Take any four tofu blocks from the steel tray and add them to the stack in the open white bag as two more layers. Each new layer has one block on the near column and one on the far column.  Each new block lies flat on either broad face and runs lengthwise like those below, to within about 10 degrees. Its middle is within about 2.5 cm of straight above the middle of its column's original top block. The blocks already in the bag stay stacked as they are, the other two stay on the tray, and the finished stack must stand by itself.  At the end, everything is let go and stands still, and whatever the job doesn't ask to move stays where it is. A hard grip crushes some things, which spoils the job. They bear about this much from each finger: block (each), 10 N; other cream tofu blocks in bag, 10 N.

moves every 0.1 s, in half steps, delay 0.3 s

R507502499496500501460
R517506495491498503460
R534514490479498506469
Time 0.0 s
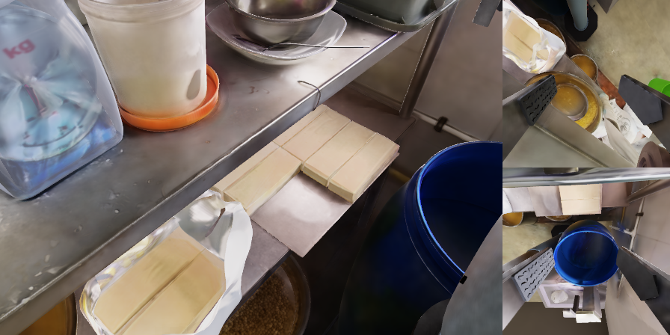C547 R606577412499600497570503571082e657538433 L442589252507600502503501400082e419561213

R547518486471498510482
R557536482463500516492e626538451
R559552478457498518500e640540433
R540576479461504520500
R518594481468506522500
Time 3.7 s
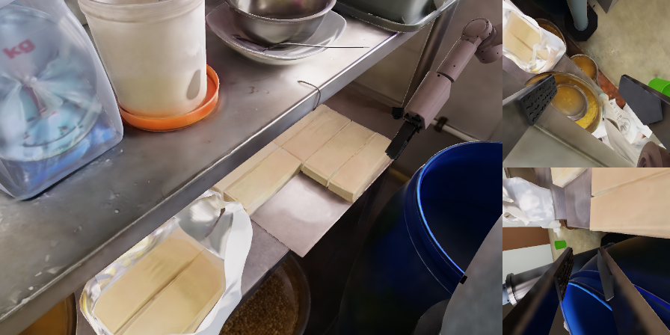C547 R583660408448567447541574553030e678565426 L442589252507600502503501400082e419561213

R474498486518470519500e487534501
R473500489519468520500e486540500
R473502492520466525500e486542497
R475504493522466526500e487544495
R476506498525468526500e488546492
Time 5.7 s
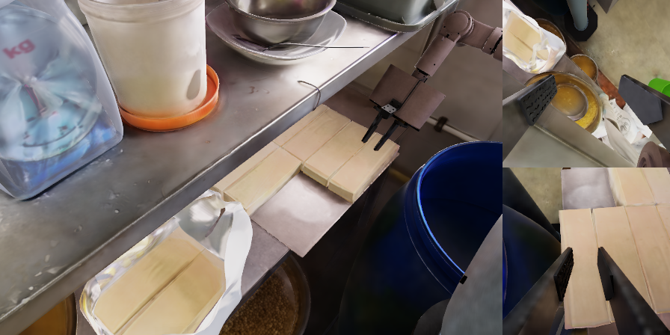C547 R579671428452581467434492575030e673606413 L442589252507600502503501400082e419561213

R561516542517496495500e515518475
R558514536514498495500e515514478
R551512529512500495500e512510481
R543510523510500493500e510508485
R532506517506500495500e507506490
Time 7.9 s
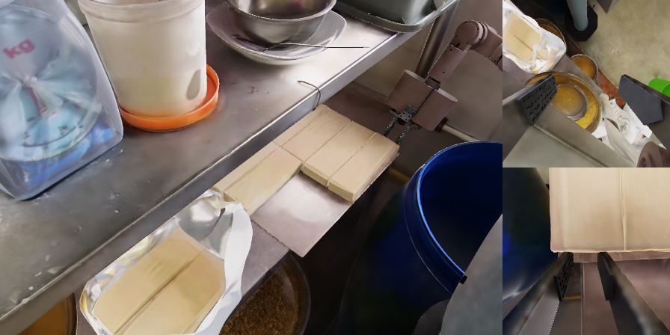C547 R598687446463591482428484567030e671616405 L442589252507600502503501400082e419561213

R440500433496498496500
R437498430
R437498430
R440500433
R443500436
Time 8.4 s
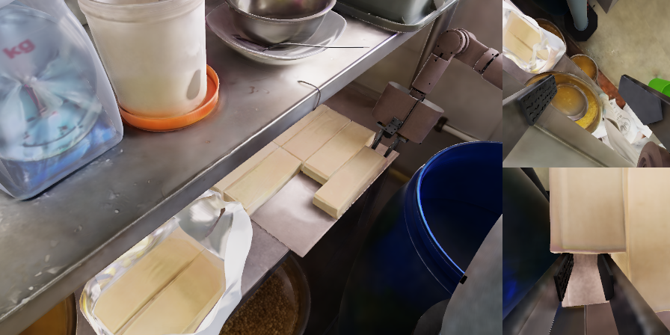C547 R586688432467592479428489568030e665620403 L442589252507600502503501400082e419561213

R458500452
R471498466
R486500485
R495500494
hold
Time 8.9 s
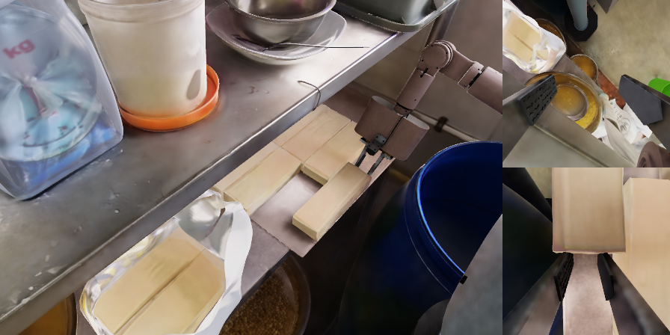C547 R573688417467592479427489568030e659626399 L442589252507600502503501400082e419561213

hold
R508490500500500500540
R518480499500500500540
R520468498494498505529
R520460498488498508513
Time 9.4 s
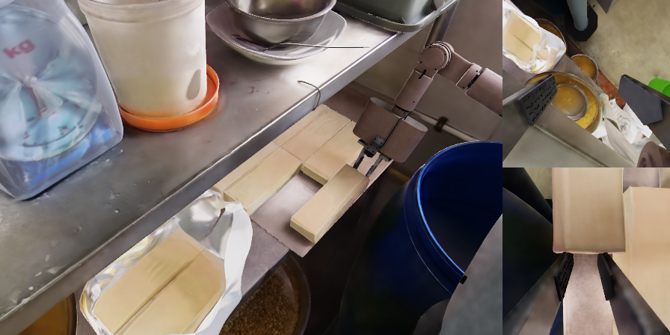C547 R572688416467592479427489568042e658626398 L442589252507600502503501400082e419561213

R509454495477498516505
R495452488465498524500
R471460466466498529500
R452468446472498532500
R438478424478496535500
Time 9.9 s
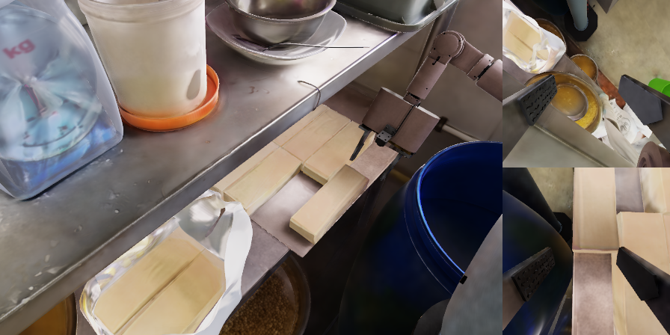C547 R574678414459585466426491567082e662624399 L442589252507600502503501400082e419561213

R428484414480496535500
R431488414482496530500
R438488424485498528500
R452500446489498521500
R464508465492498512500
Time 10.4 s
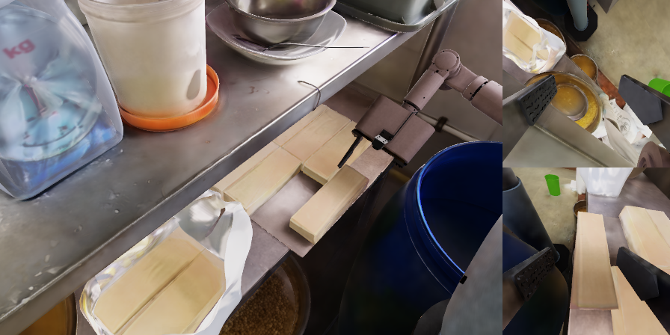C547 R561671398439560448427484566082e658631391 L442589252507600502503501400082e419561213

R476518486494498505500
R484524501
R491516505
R497504503
hold
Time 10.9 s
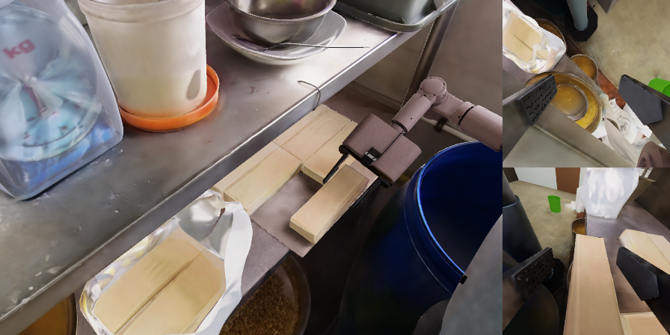C547 R551673388433547443428479566082e653636383 L442589252507600502503501400082e419561213

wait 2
R494510503
R488518505
R488522508
R490524510
R487526512
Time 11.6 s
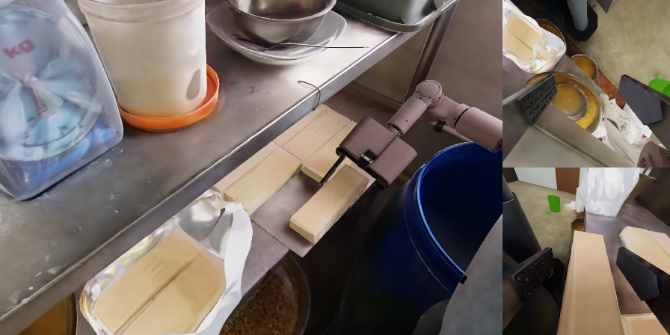C547 R550675389433547443428479566082e651636384 L442589252507600502503501400082e419561213

R484524512
R490526507493500493500
R499528501486500485500
R500526500482500481500
R501522499480500478500
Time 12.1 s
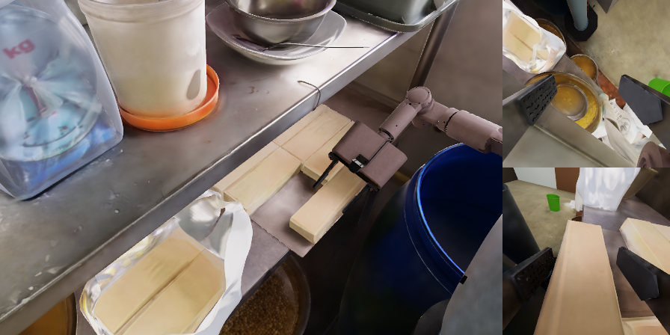C547 R547682391434548442428481566082e646636385 L442589252507600502503501400082e419561213

R499512499488500487500
hold
hold
hold
hold
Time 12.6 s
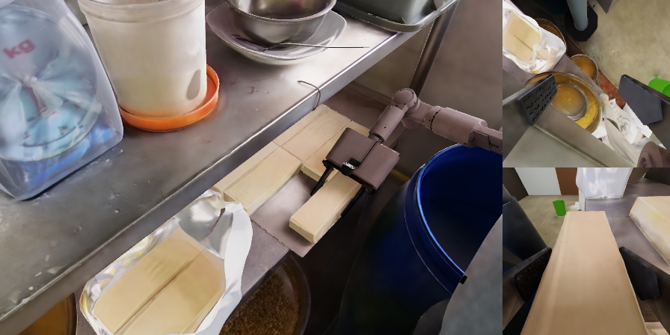C547 R547687391440549436427499568082e639634390 L442589252507600502503501400082e419561213

R501500501500500500495
R500500500500500500495
R500500500500500500495
R500500500500500500495
R500500500500500500495
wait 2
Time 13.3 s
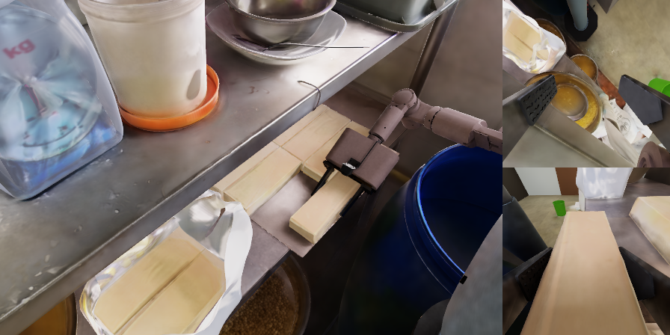C547 R547687391440548436427499568077e639634390 L442589252507600502503501400082e419561213

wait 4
R500488500
R500476500
R501456499
R500440500
R500448500
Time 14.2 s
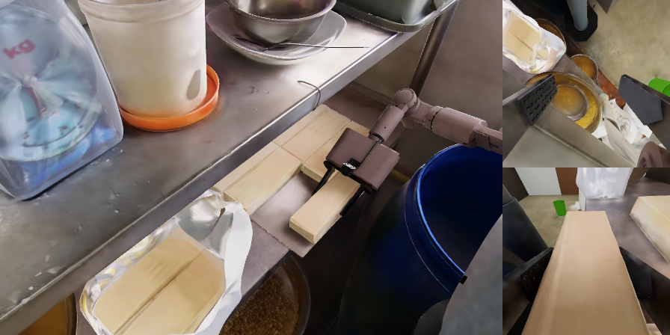C547 R547687390441549436427500568075e639634390 L442589252507600502503501400082e419561213

R499464501
R499482501
R499492501
R500498500
hold
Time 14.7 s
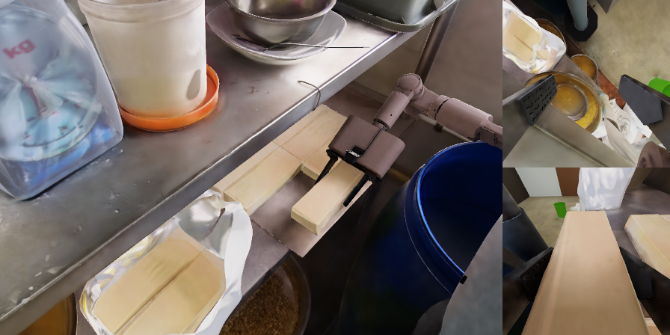C547 R547676390441549436427500568075e642633391 L442589252507600502503501400082e419561213

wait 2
R494488497
R486478494
R471456486497500503500
R457436480494500505500
R442414472494500508500
R433400467494500508500
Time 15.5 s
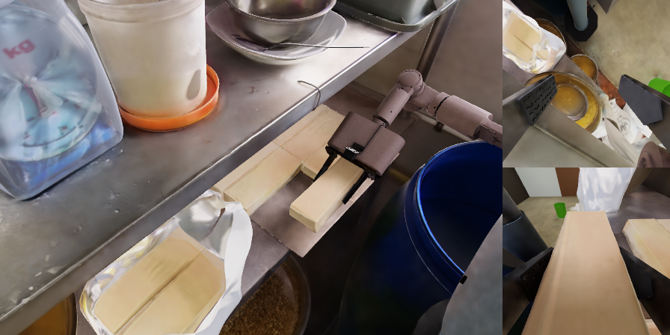C547 R545672390440549436427500568075e641633391 L442589252507600502503501400082e419561213

R425394461493500510500
R421396456493500510500
R418402450492500512500
R417406446491500514500
R414414440488500514500
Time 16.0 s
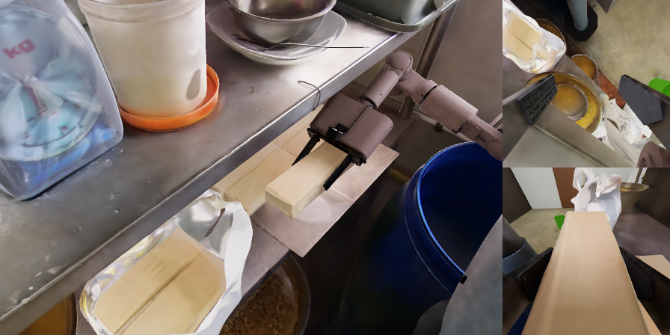C547 R530649382437541434428501569075e630633390 L442589252507600502503501400082e419561213

R410418436488500514500
R405428430490502512500
R401436429490502512500
R396448427490500510500
R392456425491500508500
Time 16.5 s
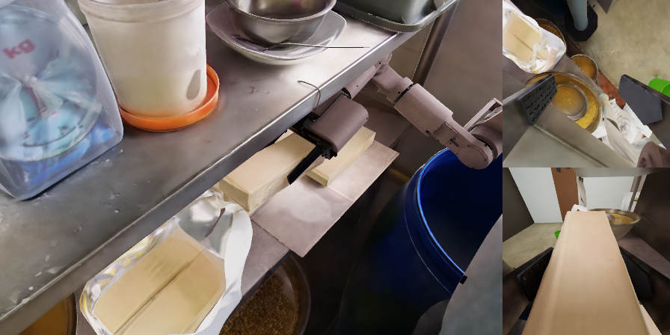C547 R508628367433528431428500570075e613632384 L442589252507600502503501400082e419561213

R387470425494500505500
R384480425
R381488428
R381490428
R395510434503502497500
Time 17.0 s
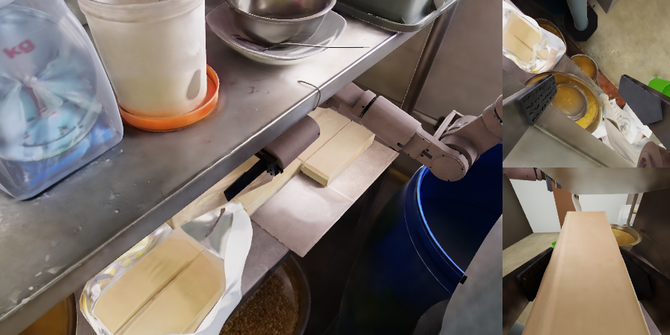C547 R480618349431519430429500570075e593628373 L442589252507600502503501400082e419561213

R406526440506502495500e445450491
R434552458512500489500e460458510
R457568474516500485500
R481578488518500484500
R493580493518498484500
